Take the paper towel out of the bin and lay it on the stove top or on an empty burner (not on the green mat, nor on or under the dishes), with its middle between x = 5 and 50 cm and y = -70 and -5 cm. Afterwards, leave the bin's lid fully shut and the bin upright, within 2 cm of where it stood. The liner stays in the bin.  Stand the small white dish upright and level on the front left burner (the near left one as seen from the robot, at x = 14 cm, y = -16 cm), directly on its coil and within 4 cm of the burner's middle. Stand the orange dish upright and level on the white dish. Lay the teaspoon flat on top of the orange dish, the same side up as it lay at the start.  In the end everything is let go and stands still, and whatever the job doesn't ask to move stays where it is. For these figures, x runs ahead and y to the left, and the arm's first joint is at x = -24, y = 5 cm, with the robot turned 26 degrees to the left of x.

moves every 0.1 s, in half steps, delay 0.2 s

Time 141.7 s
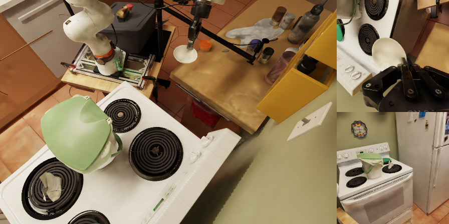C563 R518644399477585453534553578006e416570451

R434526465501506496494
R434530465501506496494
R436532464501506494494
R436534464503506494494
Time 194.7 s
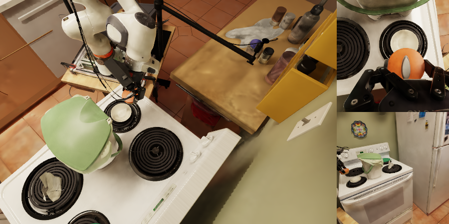C563 R452676356471592475436500577078e402569458

R436552473500494502490
R440552476502494502490
R455552484502494502490
R468548490502494502490
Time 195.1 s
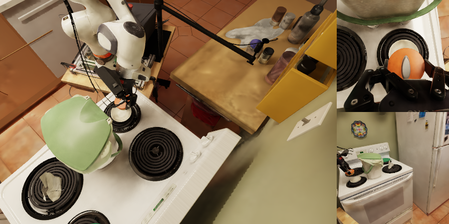C563 R445681352471592474435501576078e402569457

R477544497501494504490
R482540501
R484536502
R484532502
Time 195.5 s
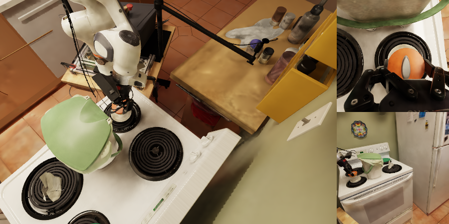C563 R442686349471592474434500575078e403569453

R484530504
R484530504
R484528504
R485522506
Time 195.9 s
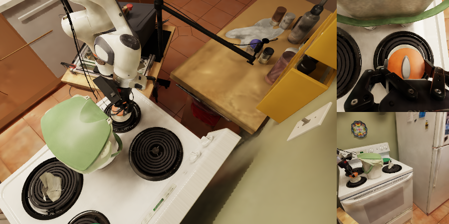C563 R441690349471592474433500574078e404569451

R487518506
R487514506
R487512506
R487510508
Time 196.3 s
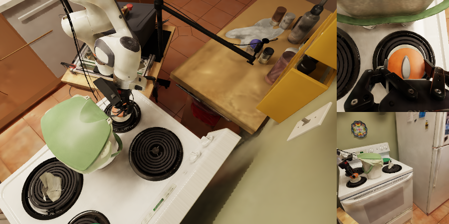C563 R441691349471592474433499574078e404569450

R487510508
R489508508
R493506505
R496500503
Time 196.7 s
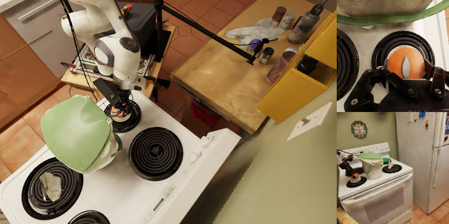C563 R440692349471592474433499574078e404569450

hold
R500496500
R500496500
R498504500
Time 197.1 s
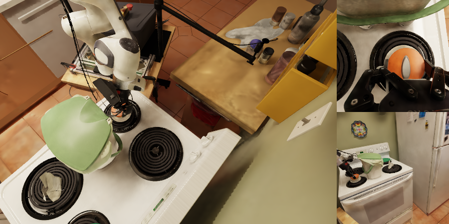C563 R440693349470592474433499574078e405569450

R498510502
R498518502
R498520502
R500522500
R500524500
R502526498
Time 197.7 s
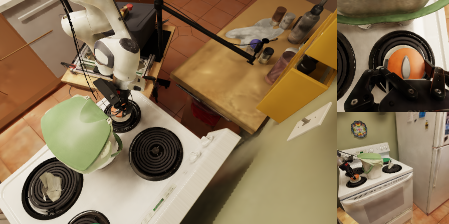C563 R439695350470592473433500574078e405569450

R502522498
R504518497
R504512497
R504510497
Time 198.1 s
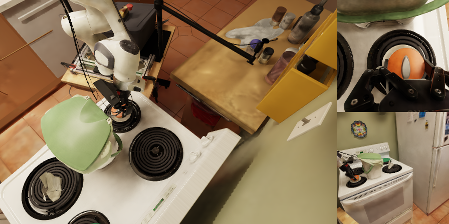C563 R439697350470592473433500574077e405569449

R504508497
R504508497
R504508497
R503506495
R501504496
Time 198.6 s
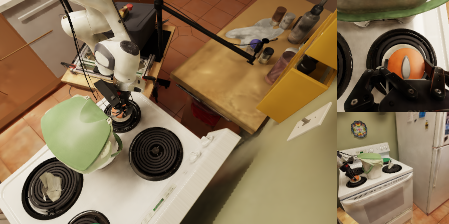C563 R439697350470592473433500574077e406569448

R502502498
hold
hold
hold
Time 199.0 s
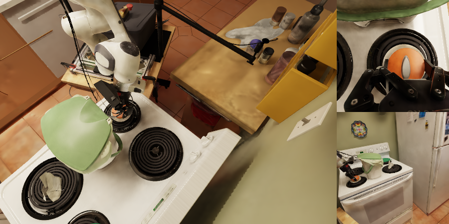C563 R439698350470592474433500574077e406569447

hold
hold
hold
R500500500502500500514
R500500500502500500511
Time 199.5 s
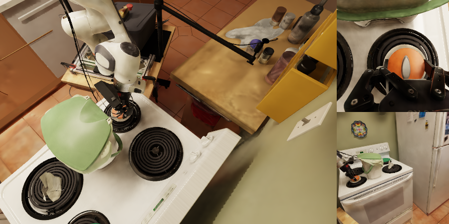C563 R439698350470592474433500574077e406569447

R500500500502500500511
R500498500502500500506
hold
hold
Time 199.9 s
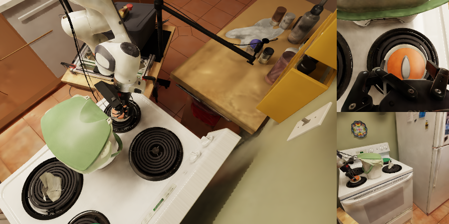C563 R439698350470592474433499574088e406569447

hold
hold
hold
hold
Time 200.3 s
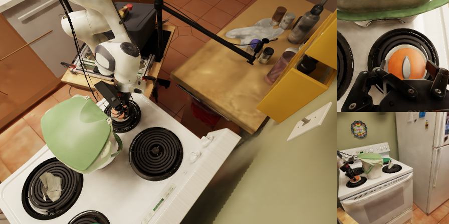C563 R439698349470592474433500574088e406569447

hold
R508472511
R517444518
R526406525
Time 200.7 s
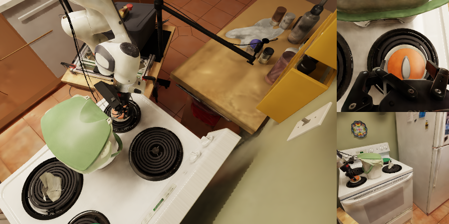C563 R439698349470592475433499575088e406569447

R528376530
R523368531
R516374530
R507414523
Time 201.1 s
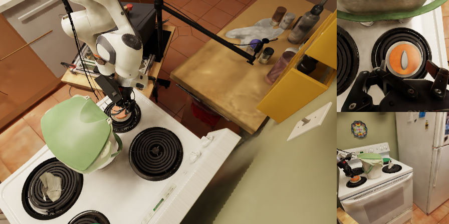C563 R444684352470593477433498575088e403569454

R502454514
R497484508
R497500505
R497502505
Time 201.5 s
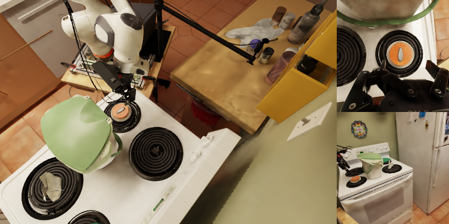C563 R445673354471592475433499574088e400570462

R499502504
R499502504
R499502504
R499502504
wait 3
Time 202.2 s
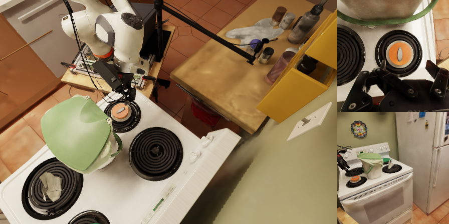C563 R445674355470592475433498574088e399570463

R498498498
R498496498
R498498498
hold
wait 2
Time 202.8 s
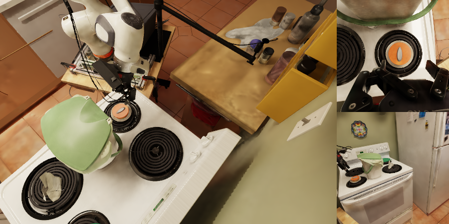C563 R445674355471592475433499574088e399570463

hold
hold
hold
hold
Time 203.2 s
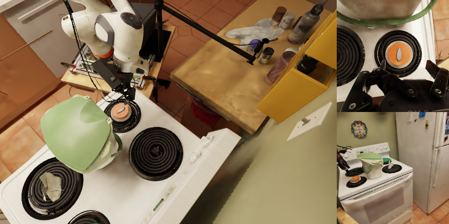C563 R444674355470592475433499574088e399570463

hold
hold
hold
hold
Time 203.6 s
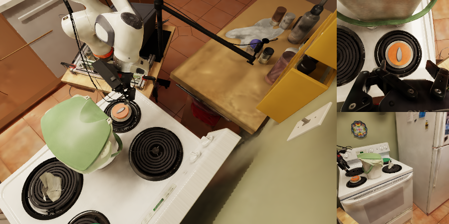C563 R444674355470592475433499574088e399570463

hold
hold
hold
hold
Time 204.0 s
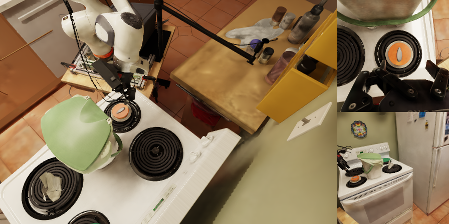C563 R445674355470592475433499574088e399570463

done
